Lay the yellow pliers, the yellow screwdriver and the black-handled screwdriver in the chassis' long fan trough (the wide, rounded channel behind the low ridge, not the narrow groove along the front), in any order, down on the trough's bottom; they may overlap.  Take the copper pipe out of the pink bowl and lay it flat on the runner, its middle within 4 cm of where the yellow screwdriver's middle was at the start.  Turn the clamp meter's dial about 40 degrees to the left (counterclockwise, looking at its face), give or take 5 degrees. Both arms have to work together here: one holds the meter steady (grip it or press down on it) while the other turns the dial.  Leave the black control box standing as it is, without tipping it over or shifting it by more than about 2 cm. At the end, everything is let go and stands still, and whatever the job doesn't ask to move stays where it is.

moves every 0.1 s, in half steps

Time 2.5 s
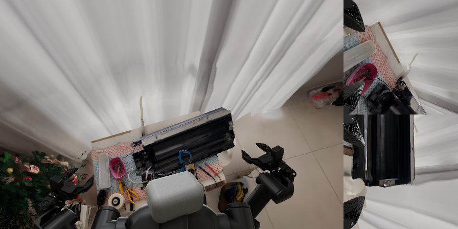C566 R606776329464558573591505541092e575766228 L392776295532559575593495464093e427754187

L504506500498506506500e490494494
L518524501489522525500e467476480
L544548496478544545500e436450465
L583570486473570557500e412424460
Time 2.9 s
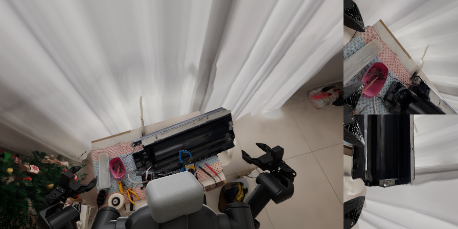C566 R606776329464558573591505541092e575766228 L395781295531569565587508451093e421750184

L620590462471590557500e400406463
L654604425472600547500e397396475
L674602388474604533500e404394489
L671586360475596517500e420406504
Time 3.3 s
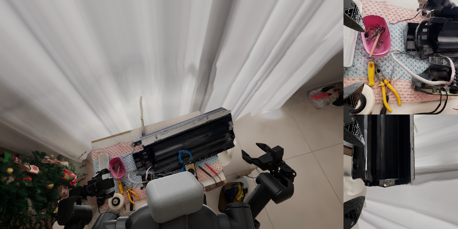C566 R606776329464558573591505541092e575766228 L426801280534591525522518404092e400729179

L641560361480576505500e439428511
L589534400486548499500e463454510
L538514452492520498500e484482505
L511502488
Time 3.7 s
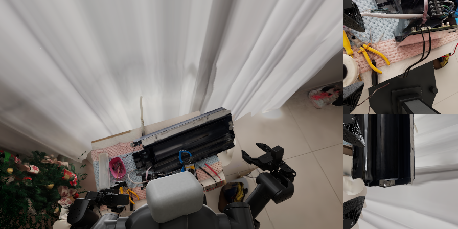C566 R606776329464558573591505541092e575766228 L441807264537592507494510401092e393720180

hold
hold
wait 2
L504506500506508502460
L506512500510516506460
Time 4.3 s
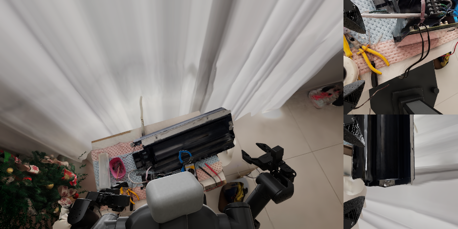C566 R606776329464558573591505541092e575766228 L441808264536593509490513401079e392719181

L508516498510520508460
L510516500510522508460
L512520501512526511465
L514522501515530515476
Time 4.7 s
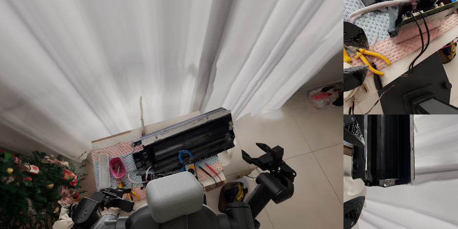C566 R606776329464558573591505541092e575766228 L443811265532594511474519405033e389719184

L516524501515530517488
L520522499515530519500
L520522501515528521500
L524522499513528521500
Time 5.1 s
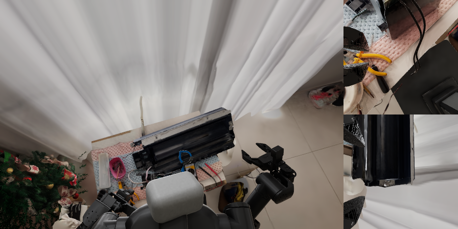C566 R606776329464558573591505541092e575766228 L445816266518597518449524418021e386721189

L524524497513526523500
L522526497513524525500e524544499
L518516495505514512500
L518516495506510510500
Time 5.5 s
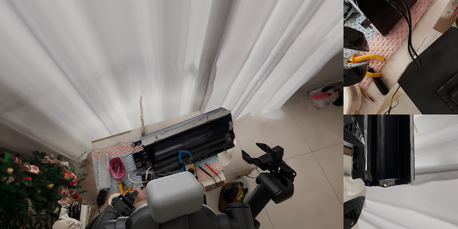C566 R606776329464558573591505541092e575766228 L448820266506597524434522428021e389728190

L512522499509514518500
L520524491507512516500
L518522491505508512500
L517522489504506508500
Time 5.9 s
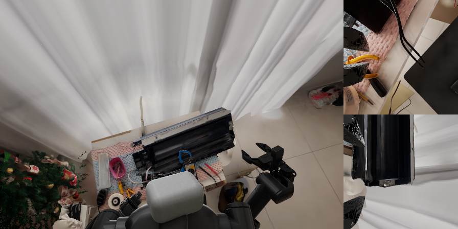C566 R606776329464558573591505541092e575766228 L450824265497596529426518435021e394733188

L512516491
L508510492
L504504498500500500479
L502502500500500502479
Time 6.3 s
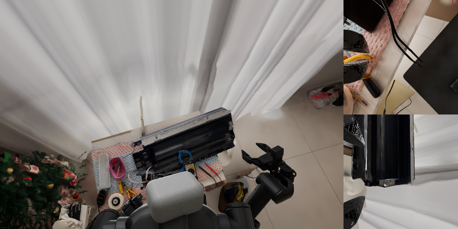C566 R606776329464558573591505541092e575766228 L452826264496596529426517435012e396734187

L500502502500500502487
L502502500500500500490
L502502500500500500491
L500502500500500500491
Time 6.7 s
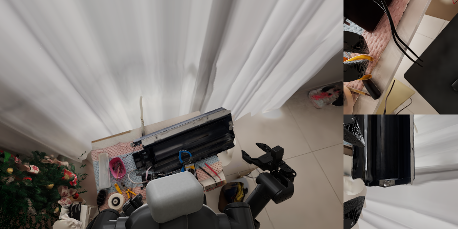C566 R606776329464558573591505541092e575766228 L452826264496596529425516435010e396734188

L498490500494506496491
L494478500490512494491
L484460501484522495490
L478446503480528493491
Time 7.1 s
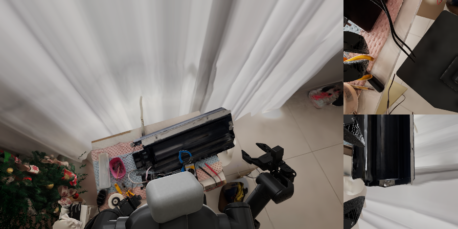C566 R606776329464558573591505541092e575766228 L452821261504598517420514442010e388730196

L476438509480530495491
L474436505478528497491
L480430503476528499491
L482426505478530501491e464458578
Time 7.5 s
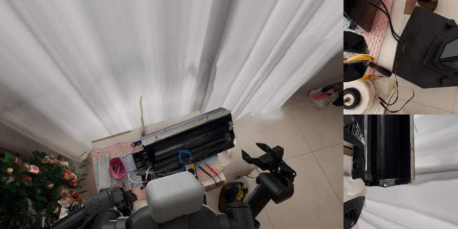C566 R606776329464558573591505541092e575766228 L448808258510599495410507457010e375718214

L492412510482532499491e474462575
L497400512484532499491
L509392522494532500491
L517388531504530498491
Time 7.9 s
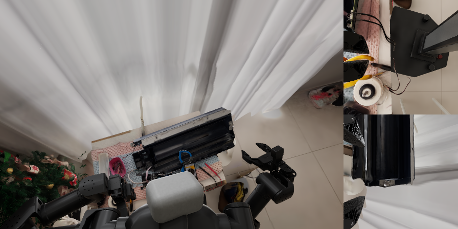C566 R606776329464558573591505541092e575766228 L450787259510598481403505477010e371711229

L526394533512526497491
L532402540518522495491
L525442525514512495491
L511482513508504496491e500496510
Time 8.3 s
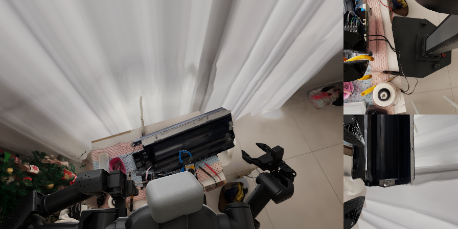C566 R606776329464558573591505541092e575766228 L455772264511599488401509489010e371712235

L500498502
hold
hold
hold
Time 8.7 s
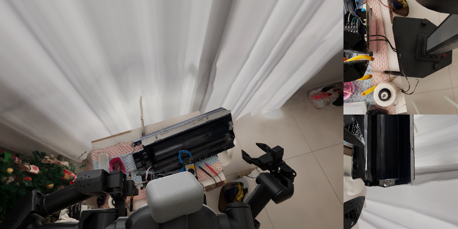C566 R606776329464558573591505541092e575766228 L454772264510599488401509489010e371711235

hold
L504502506502500498491e502510502
L515506525506500494491e506520504
L530512549513500487491e510532508
L545516572519502481491e513540513
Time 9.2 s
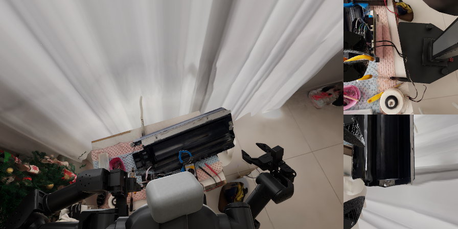C566 R606776329464558573591505541092e575766228 L459774271516599495402516491010e373716237

L556520589525504477491e519550521
L569522597527510475491e527558531
L579524600529516475491e534562546
L591526599531522475491e543560558
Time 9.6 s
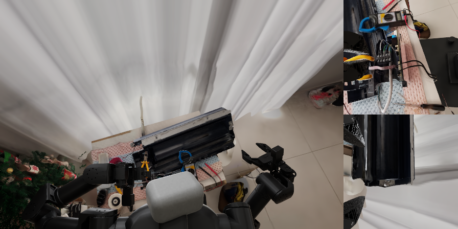C566 R606776329464558573591505541092e575766228 L473779292534593514406533505010e379726244

L602528589531530481491e551554573
L608534577529540487491e560544591
L611540563528548495491e565530599
L602550549528552503491e569514603
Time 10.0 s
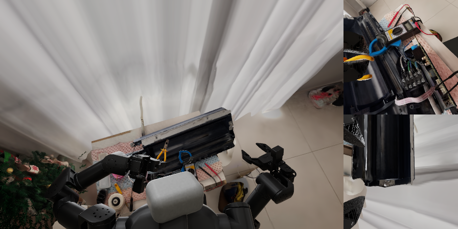C566 R606776329464558573591505541092e575766228 L492785306545587522414536535010e389735259

L588556536527554511491e571498604
L564566533525554521491e571482602
L539568532525554529491e573468596
L510566539522550535491e568460585
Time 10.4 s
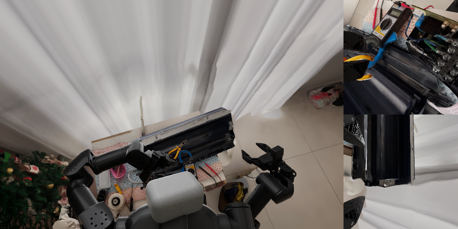C566 R606776329464558573591505541092e575766228 L505800314540589521435512575010e404731280

L488560543520544537491e565454573
L474548551518536537491e555454561
L466536548516528535491e546458546
L468522543513518527491e534466534
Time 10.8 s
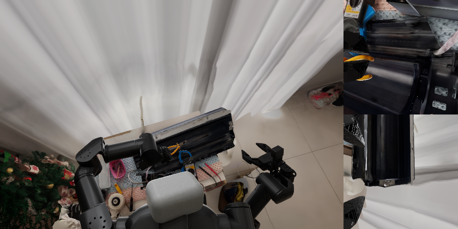C566 R606776329464558573591505541092e575766228 L500809324523594525454488588010e414723292

L479512527507510514491e519478519
L491504512504504506491e508492506
hold
hold
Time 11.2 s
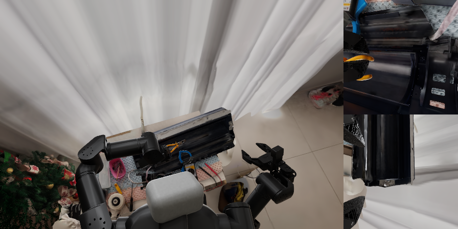C566 R606776329464558573591505541092e575766228 L498810326519595526458484589010e417721294

hold
hold
L504510506496498510491
L507520512493496520491
L513520519493496522491
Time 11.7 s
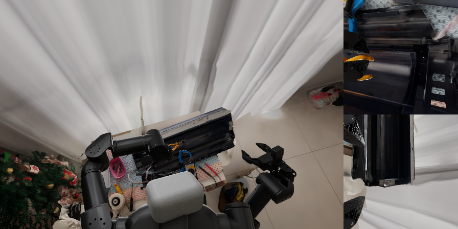C566 R606776329464558573591505541092e575766228 L499812327510597523458483589010e425721296

L511522519493498520491
L509522520495498518491
L507522518495496516491e567480517
L505514512498496510491e543478512
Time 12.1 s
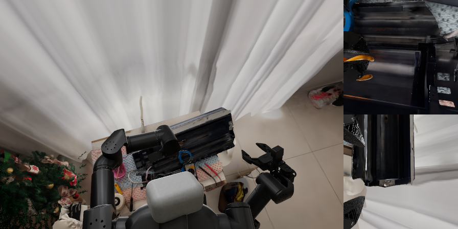C566 R606776329464558573591505541092e575766228 L501817330499598519458483589010e438719300

L499510518500500508491
L499514518500500506491
L501510514
L502508508
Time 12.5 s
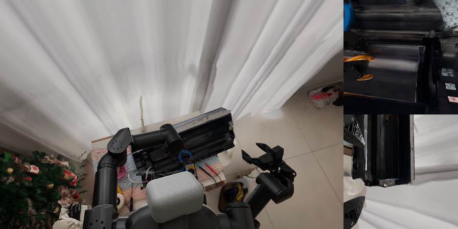C566 R606776329464558573591505541092e575766228 L502819333496598519458482589010e443717301

L500506504500500502514
L498502502500500502508
L498500500500500500505
hold
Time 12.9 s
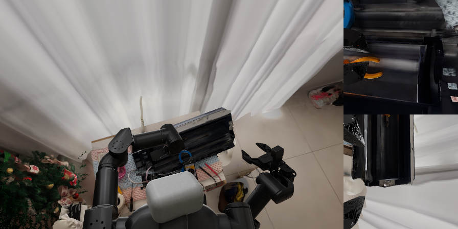C566 R606776329464558573591505541092e575766228 L502819333496598519458481589017e444717301

hold
L496502500
L496490496
L496480492e490482506
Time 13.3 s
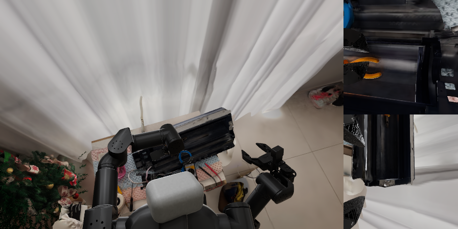C566 R606776329464558573591505541092e575766228 L502818332496598518458482589017e442717301

L493458480502498496500e466478506
L483444469504496496500
L472430449504494492500
L469420434505494488500
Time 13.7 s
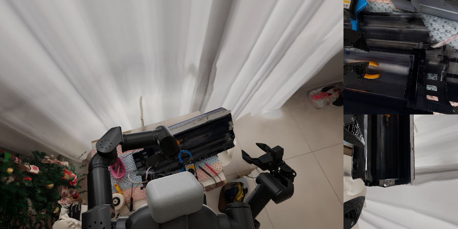C566 R606776329464558573591505541092e575766228 L498806324499598521454481587017e431713300

L461418428505494488500
L461418428507492488500
L459418428505492488500
L458420426505492488500
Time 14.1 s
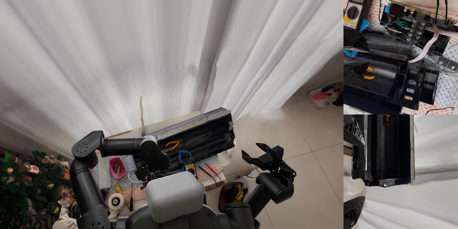C566 R606776329464558573591505541092e575766228 L490789309505597524447482583017e412709295

L457418428505492488505
L456418424503492488505
L457420432503490488505
L457424436503490488500
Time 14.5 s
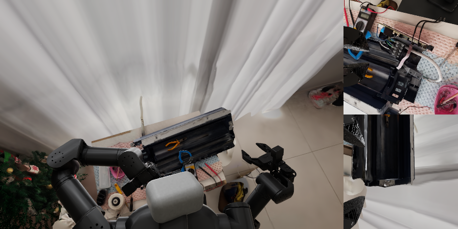C566 R606776329464558573591505541092e575766228 L481773293511596526440486579022e396703286

L459428442502492490500
L459430444502492490500
L477458471502494494500
L492484494
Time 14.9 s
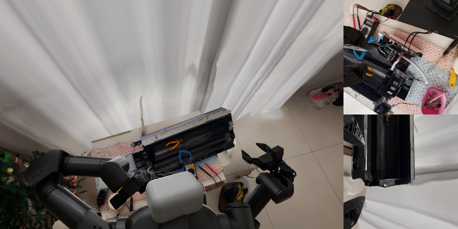C566 R606776329464558573591505541092e575766228 L475763285515595527435489576022e386697276

hold
hold
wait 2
L496514496494494498500e494508492
L485550483476476497500e483526473
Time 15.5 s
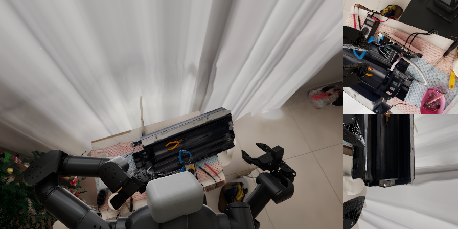C566 R606776329464558573591505541092e575766228 L474765284515596524432492573022e384699274

L466596460456452498500e470548451
L445636435442434501500e461558428
L424660406434426507500e458554410
L408664381435424513500e461540402
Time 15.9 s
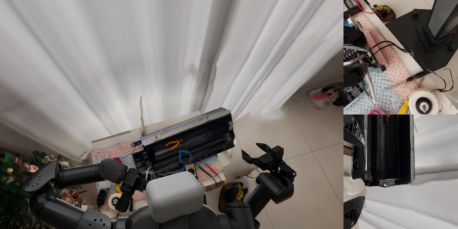C566 R606776329464558573591505541092e575766228 L463791271511599492406513533022e378708261

L400648365443432517500e467524404
L408614369455448520500e476510421
L436570409471468515500e486502451
L472528457488488505500e495500480
